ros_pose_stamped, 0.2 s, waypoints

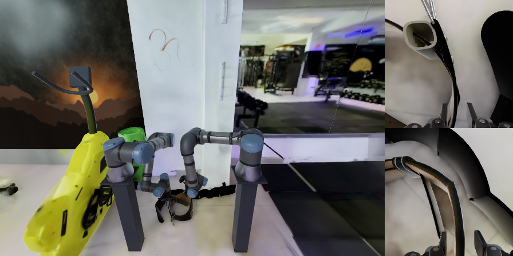R 369 12 133, 19 12 -97, 75 -66 6, 37. L 282 186 104, 1 -3 -100, -14 99 -3, 26. Camera -740 -78 1212, 94 2 -34, 2 -100 -2
right_pose: {position: {x: 0.3694, y: 0.0120, z: 0.1328}, orientation: {x: -0.904, y: -0.412, z: -0.111, w: 0.018}}
right_gripper: {position: 0.0367}
left_pose: {position: {x: 0.2825, y: 0.1858, z: 0.1041}, orientation: {x: -0.071, y: 0.997, z: -0.014, w: 0.006}}
left_gripper: {position: 0.0259}

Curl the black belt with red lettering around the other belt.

right_pose: {position: {x: 0.3723, y: 0.0131, z: 0.1240}, orientation: {x: -0.906, y: -0.409, z: -0.111, w: 0.019}}
right_gripper: {position: 0.0361}
left_pose: {position: {x: 0.2806, y: 0.1858, z: 0.0940}, orientation: {x: -0.069, y: 0.998, z: -0.014, w: 0.001}}
left_gripper: {position: 0.0237}
